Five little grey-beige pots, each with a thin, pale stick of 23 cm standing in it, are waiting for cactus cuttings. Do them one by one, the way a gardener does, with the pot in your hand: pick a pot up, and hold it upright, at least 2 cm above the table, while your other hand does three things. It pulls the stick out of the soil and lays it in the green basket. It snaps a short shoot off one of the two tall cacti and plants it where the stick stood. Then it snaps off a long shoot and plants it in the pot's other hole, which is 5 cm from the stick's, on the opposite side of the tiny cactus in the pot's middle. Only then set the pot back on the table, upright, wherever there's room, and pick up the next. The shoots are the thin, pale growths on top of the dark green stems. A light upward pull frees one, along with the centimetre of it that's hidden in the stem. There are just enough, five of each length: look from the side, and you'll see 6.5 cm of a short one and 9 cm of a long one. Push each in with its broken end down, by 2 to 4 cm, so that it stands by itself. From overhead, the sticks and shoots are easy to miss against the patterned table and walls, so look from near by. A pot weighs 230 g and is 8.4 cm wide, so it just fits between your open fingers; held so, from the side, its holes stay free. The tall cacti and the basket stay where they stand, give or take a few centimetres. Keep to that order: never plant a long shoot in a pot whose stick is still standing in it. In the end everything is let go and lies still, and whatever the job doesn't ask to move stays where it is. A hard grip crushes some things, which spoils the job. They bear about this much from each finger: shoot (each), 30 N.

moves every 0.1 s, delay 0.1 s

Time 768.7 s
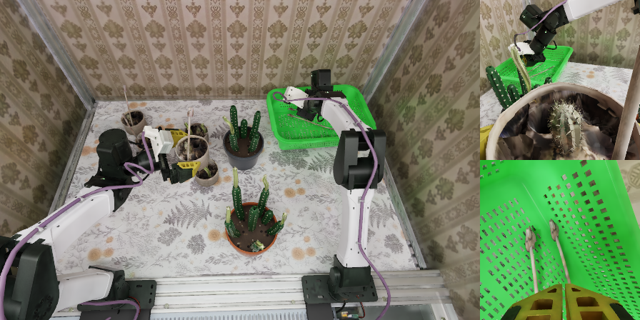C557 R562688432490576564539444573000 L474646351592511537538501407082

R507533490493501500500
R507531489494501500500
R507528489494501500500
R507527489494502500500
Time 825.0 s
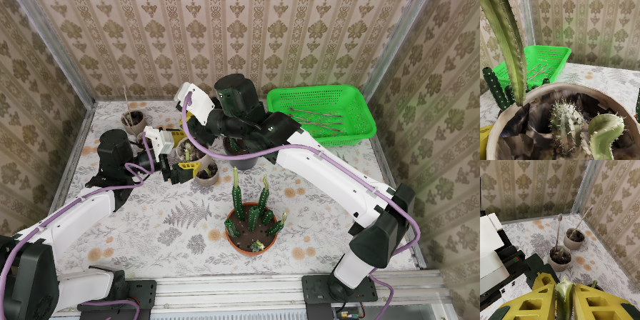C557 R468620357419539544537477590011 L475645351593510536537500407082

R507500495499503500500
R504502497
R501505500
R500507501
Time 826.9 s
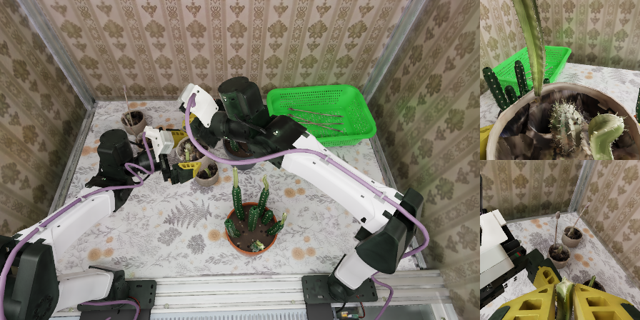C557 R471620356420539546540478589011 L475646351593510536537500407082

R498516500497499497500
R498517501497500497500
R498518501497500497500
R498519501497500497500
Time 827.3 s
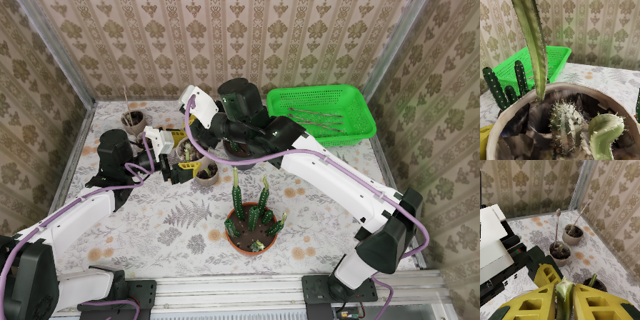C557 R471621356420540546540478589011 L475646351593510536537500407082

R497520501497499497500
R497516502497499497500
R497512502498499498500
R497510502
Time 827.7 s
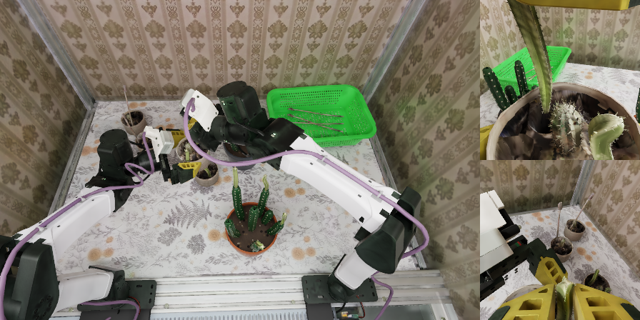C557 R471624356421542545540479589011 L475646351593510536537500407082

R498509502
R498509502
R498509502
R498508502
R499506501
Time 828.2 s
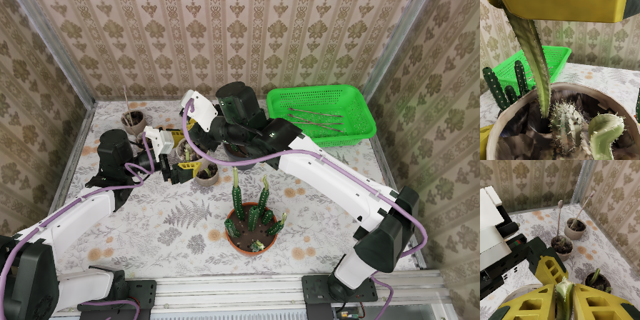C557 R471626356422543545540479589011 L475646351593510536537500407082

R499503500
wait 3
R500507501499500499500
R500511502498500498500
R500514504498501497500
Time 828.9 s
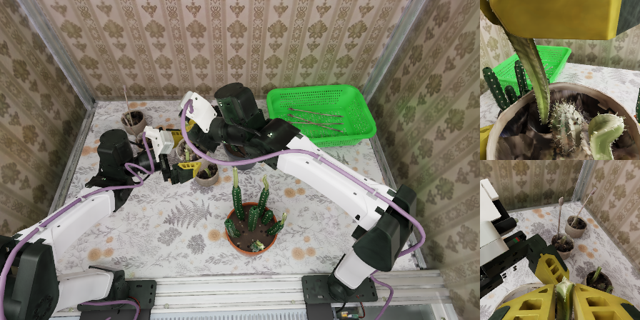C557 R470627357422544544539480590011 L475646351593510536537500407082

R500513504498501498500
R500512502498500498500
R500510502
R499509501499500498500
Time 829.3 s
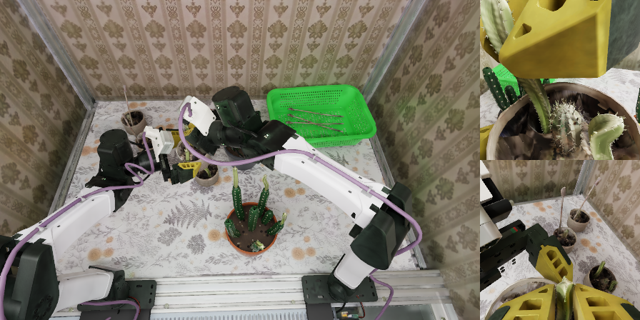C557 R470632357423547543539481590011 L475646351593510536537500407082

R498509501
R499507501499500499500
R500505502
R500501502
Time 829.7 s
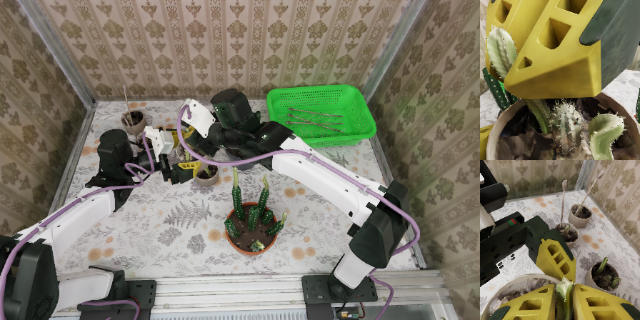C557 R470634357424549543538481590011 L475646351593510536537500407082

hold
hold
R500500501500500500510
R500500501500500500510
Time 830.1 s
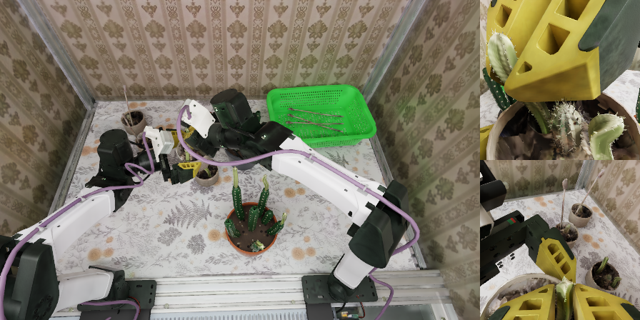C557 R470635357424549542538481590012 L475646351593510536537500407082

R500499501500500500507
hold
hold
hold
